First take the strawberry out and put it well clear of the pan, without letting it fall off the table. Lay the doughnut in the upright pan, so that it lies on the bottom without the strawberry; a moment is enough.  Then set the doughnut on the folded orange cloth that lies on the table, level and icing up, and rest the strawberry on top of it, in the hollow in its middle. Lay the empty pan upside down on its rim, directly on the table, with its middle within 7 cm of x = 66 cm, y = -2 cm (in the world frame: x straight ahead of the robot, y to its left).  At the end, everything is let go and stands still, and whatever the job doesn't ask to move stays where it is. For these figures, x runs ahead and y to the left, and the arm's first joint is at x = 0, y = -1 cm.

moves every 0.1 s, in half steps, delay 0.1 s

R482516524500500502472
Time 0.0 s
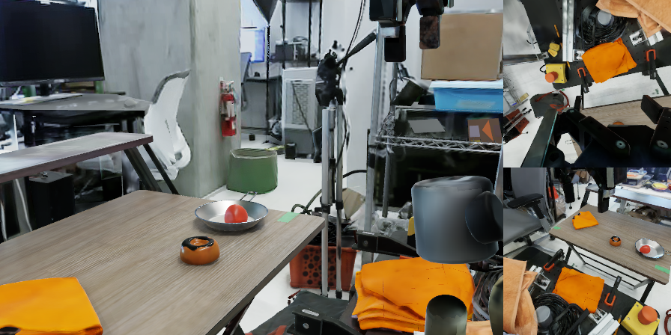C514 R545505394512599511435516425088e640409334

R463532551498500501472
R440554586497502503475
R425570616493502502485
R412578635492502500494
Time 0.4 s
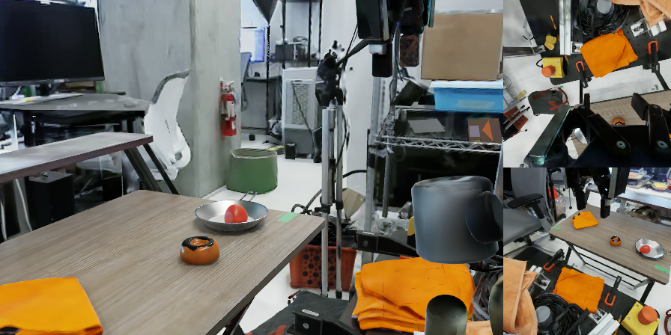C514 R539511401508599511434513426059e631405340

R404582643490500500500
R397586646492500500500
R395588645492500500500
R397590646492500500500
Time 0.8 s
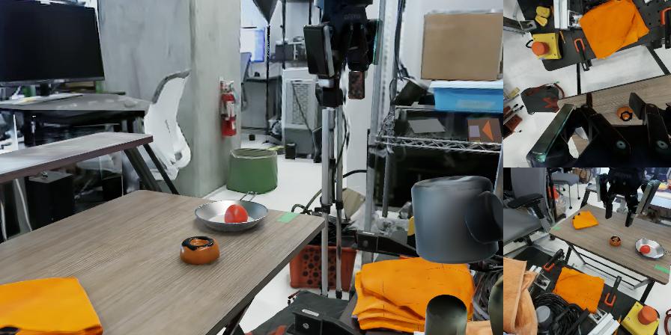C514 R527522420506600507433509426059e609400356

R397590644494498501500
R397592644493498502500
R398596642493500504500
R399600638493500504500
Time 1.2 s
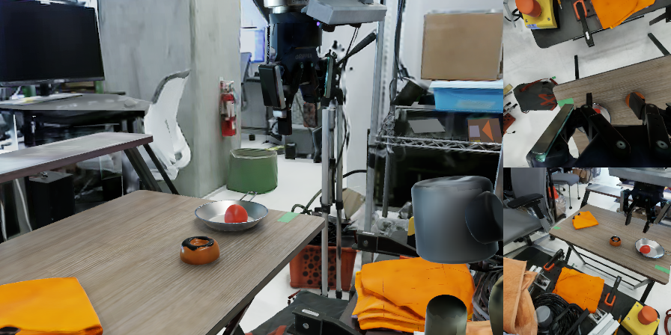C514 R514535438505600504433506426059e588404375

R399604636492500506500
R406598623494500507500
R413592613494500507500
R428574594497500505500
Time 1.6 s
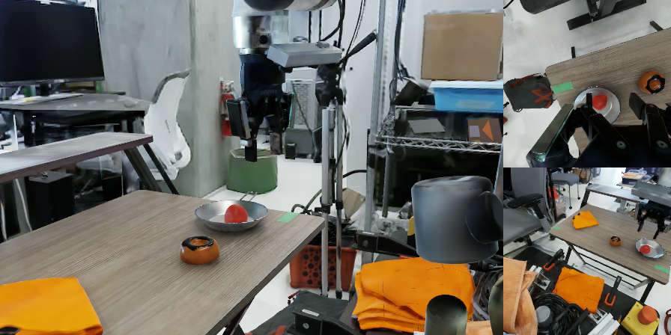C514 R502549455503600501432503427059e573414390

R438558578
R454534553
R469516534
R481502520
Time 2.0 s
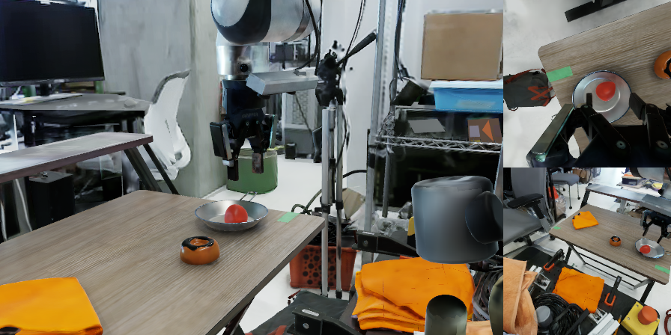C514 R496558463502600501432502427059e566422397

R487494513
R491492510
R492494508
R497496505
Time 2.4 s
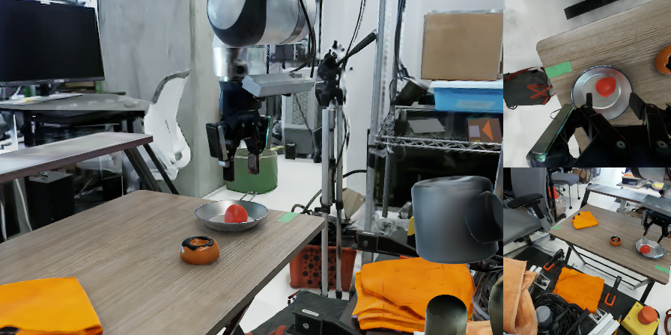C514 R495557464501600501432501427059e565424398

hold
hold
hold
hold
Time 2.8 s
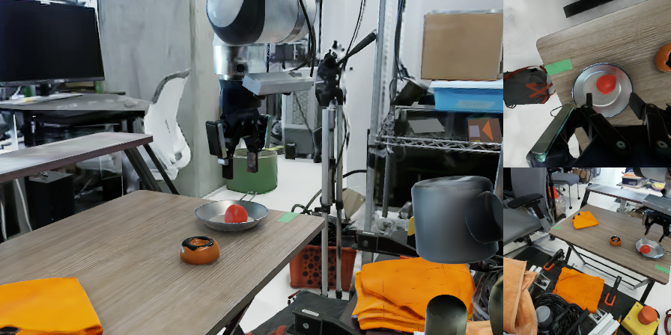C514 R495557465500600501432501426059e565424398

hold
hold
hold
R494522499500524500500
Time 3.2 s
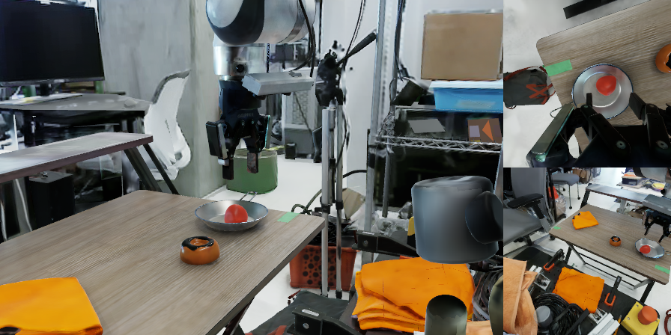C514 R495557464501600500432501426059e564424399

R492546498500546500500
R492566500500556500500
R489578503502554499500
R489576510506536499500
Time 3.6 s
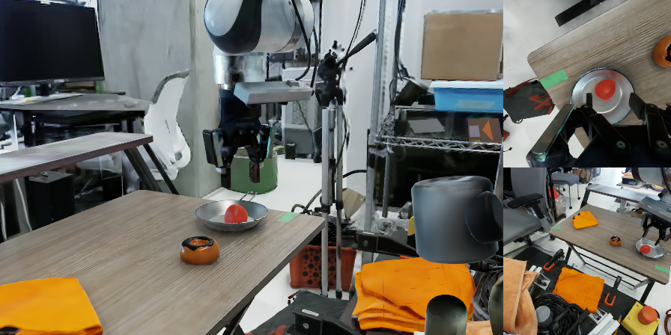C514 R495564463501600497418499443059e562427400

R489568512508522500500
R491554512508512500500
R493544513508508502500
R493534513508506502500
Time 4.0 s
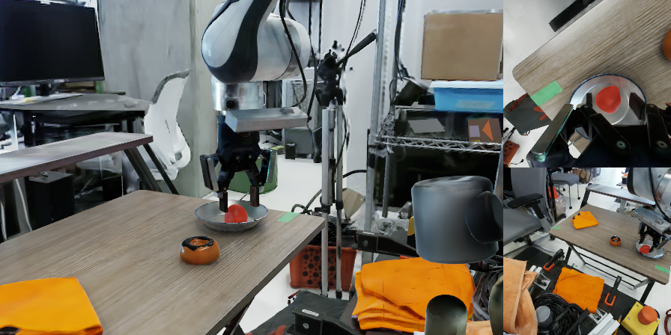C514 R494573462502600497414500449059e559432403

R495528513508506502500
R495518511506506501500
R495510511506506501500
R495504511508504502500
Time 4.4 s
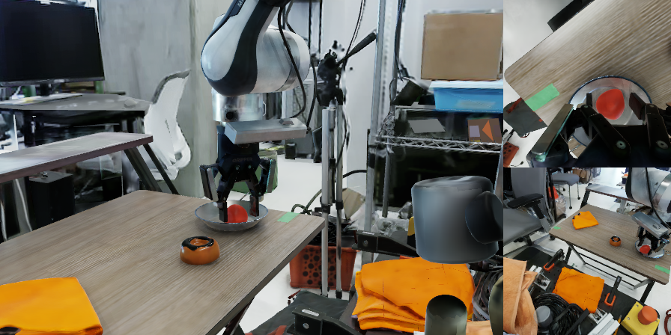C514 R494577463501600497414499449059e558435404

R497502512508504500500
R498502510508504500500
R499502506506504499500
hold
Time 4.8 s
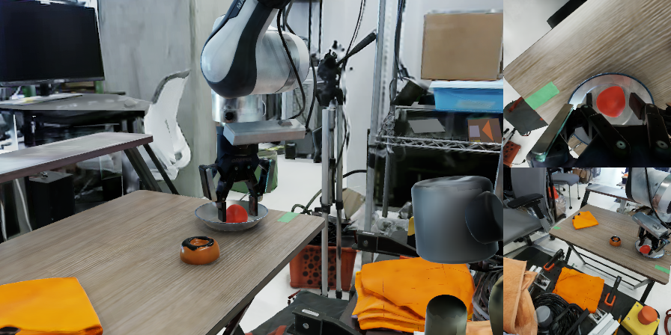C514 R493577464501600499413500451059e557435403

hold
R504502501
R506500501
R506500499
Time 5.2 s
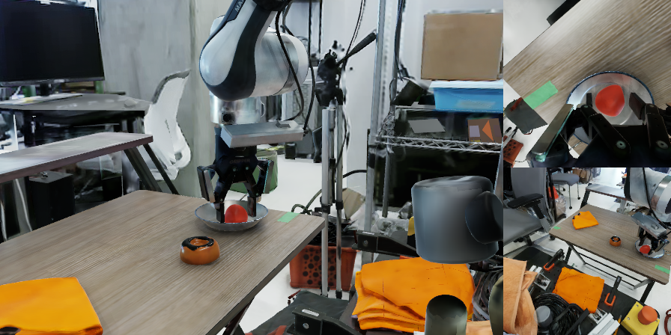C514 R493577464501600500413501451059e556435403

R504498499
R502498499
hold
hold
hold
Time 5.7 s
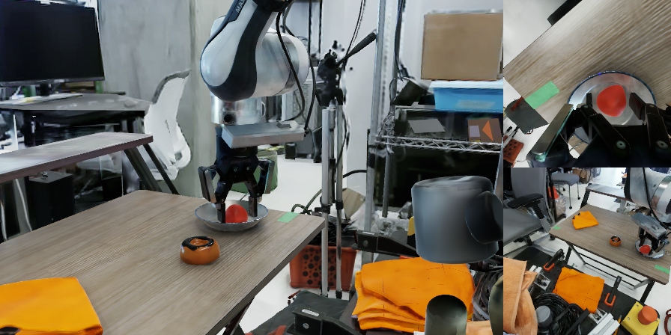C514 R493577464501600500413501451059e556435403

R500498498500500500460
R500498498500500500460
R500498498500500500460
R500498498500500500460
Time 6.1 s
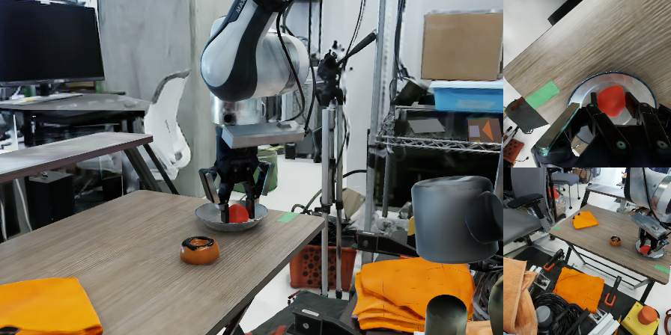C514 R493577464501600500413501451041e556435403

R500498498500500500460
R500498498500500500460
R500498498500500500460
hold
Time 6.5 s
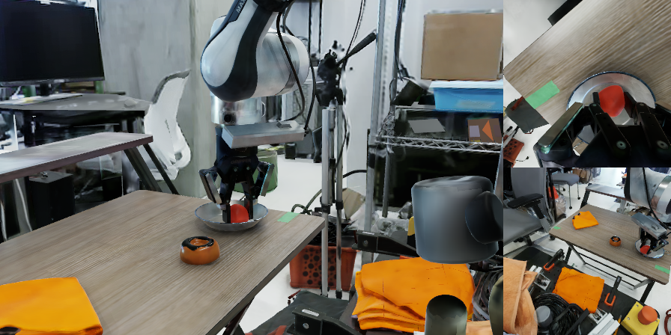C514 R493577464501600500413501451041e557434402

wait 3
R499462496
R498426493
R471406458
R450398418
R427426377
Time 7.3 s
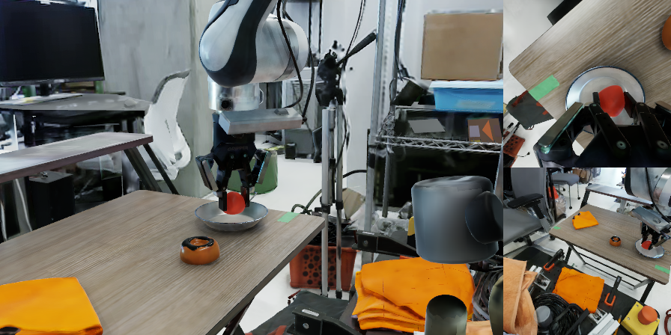C514 R489567462500600502413501451041e557430398

R414456354
R412484347495500497490
R412498353495500495490
R412502361
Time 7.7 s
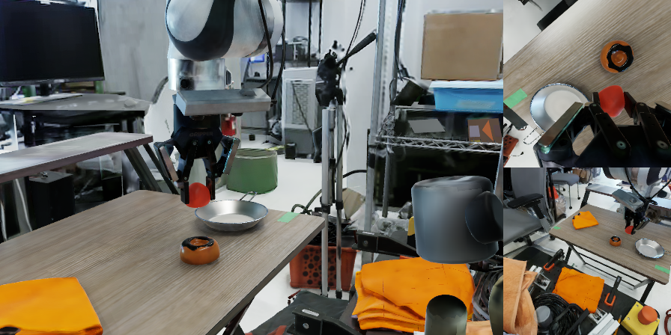C514 R474562438499600501413500451041e555426389

R410502369
R413518384
R417536400
R437562437
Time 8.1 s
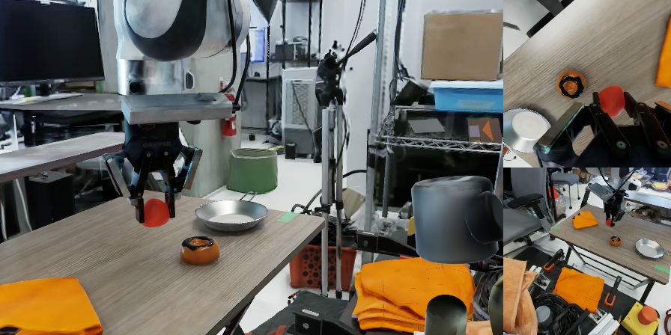C514 R462562416499600500413500450041e550427382

R456580469
R472582497
R476574513
R477560517
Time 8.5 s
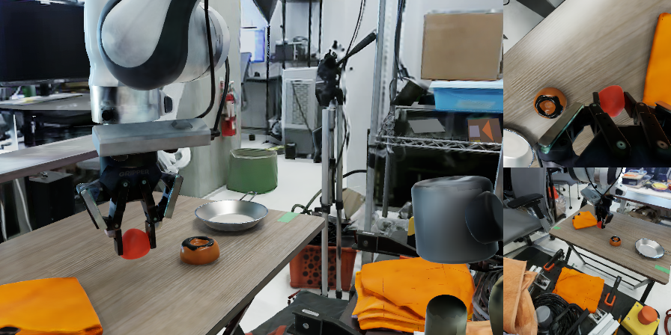C514 R459571410502600500413501451041e546432380

R477548517
R479532518
R480522516
R482514516
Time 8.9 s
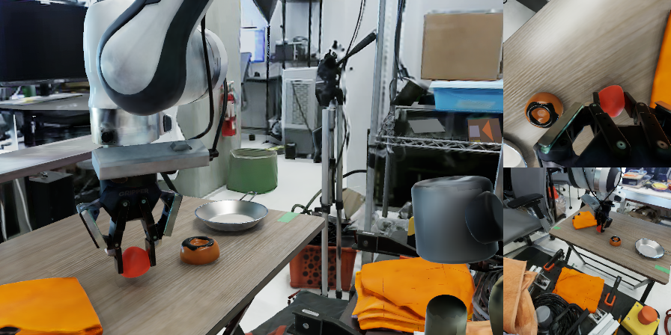C514 R459576411502600500413501451041e543435381

R482512516
R482512514
R484512515
R487512513
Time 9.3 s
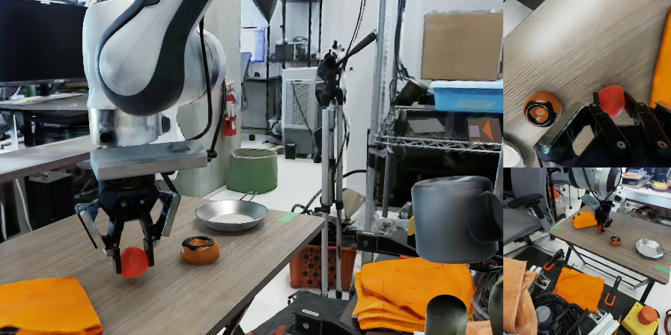C514 R458576411501600500413501451041e543436382

R492510508
R495506503
hold
hold
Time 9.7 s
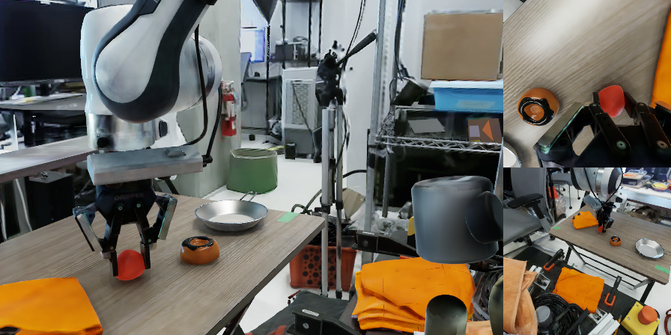C514 R456578413501600500413501451041e542438382

R503498497
R505498495
R505498495
R503498497
R503498497
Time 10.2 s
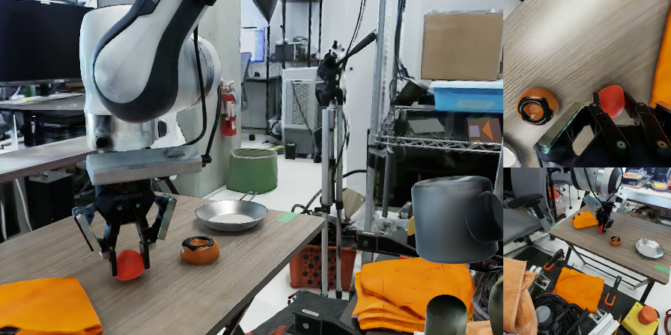C514 R456578413501600500413501451041e542438382

R503498497
R503498497
R502498499
R502496499500500500540
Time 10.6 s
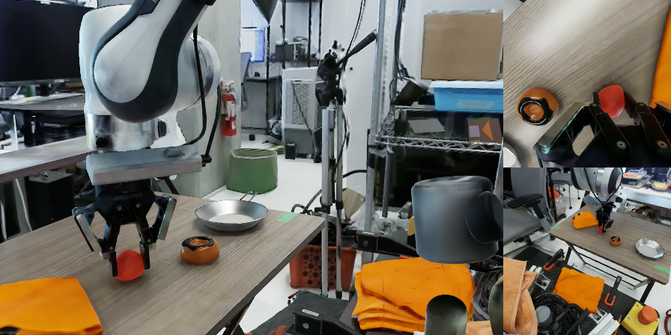C514 R456578413501600500413501451041e542438382

R502494499500500500540
R504458499500500500540
R506420501500500502536
R545400527500500502527
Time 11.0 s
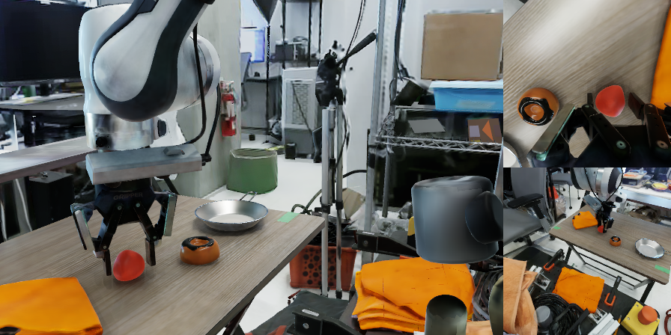C514 R456576413502600500413501451066e544436382

R586392552500500502518
R623420569500500500509
R644452578
R631476563
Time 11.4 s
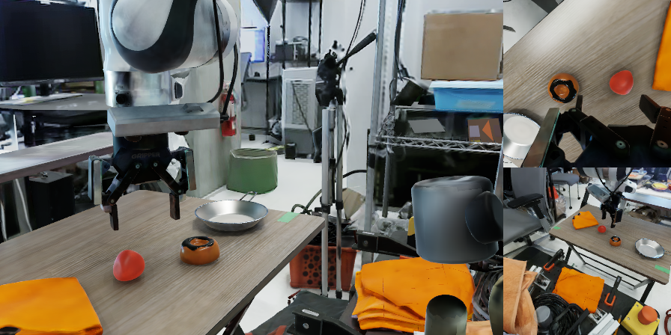C514 R467563422502600500413502451084e551428384

R606490546
R565494522
R534494506502500507500
R513492497502500507500
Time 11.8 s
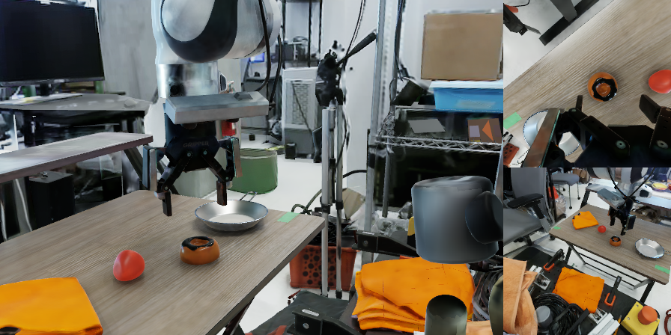C514 R480563429504600499413503451084e557423386

R505492497502500507500
R502490499502500507500
R502492499502500507500
R502492499
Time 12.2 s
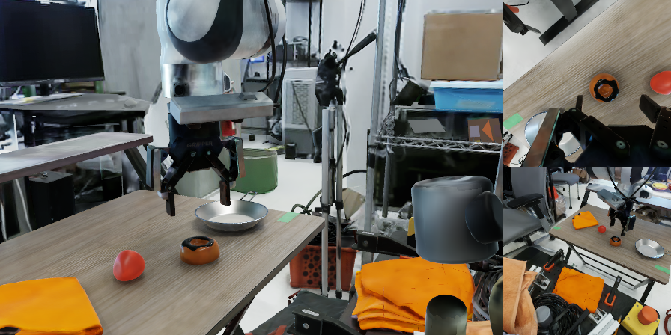C514 R480563428503600500413502451084e557422386

R502494499
R502496499
hold
hold
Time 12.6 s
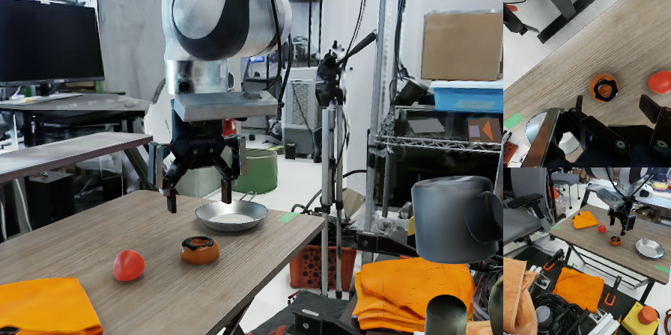C514 R480562428501600500413501451084e558421385

hold
hold
hold
hold
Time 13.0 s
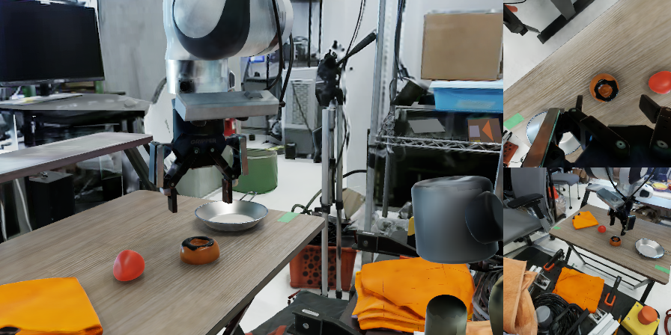C514 R481562428501600500413501451084e558421385

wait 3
R497526505
R496550509
R495566511
R495574511
R493570511
R489560510
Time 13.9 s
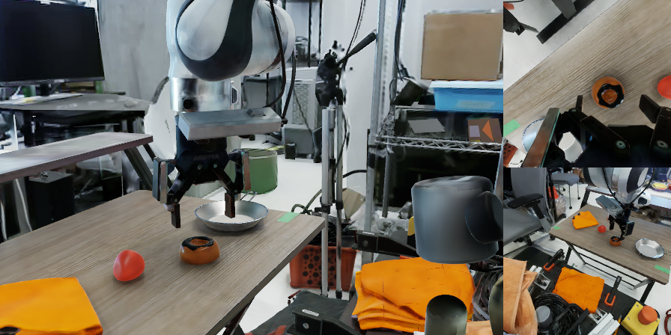C514 R482570428501600500413501451084e555424387

R487550509
R486542509
R486536509
R487534509
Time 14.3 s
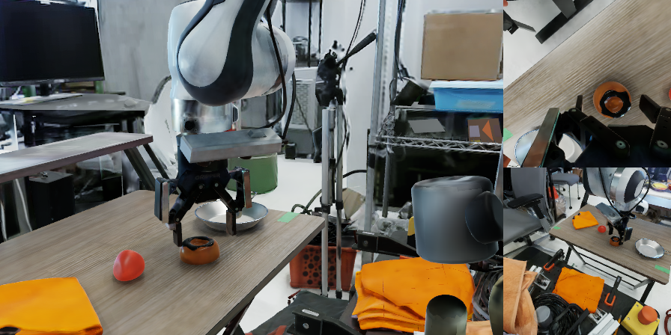C514 R482576429501600500413501451084e553428388

R488526507
R488520507
R488514507
R488510507
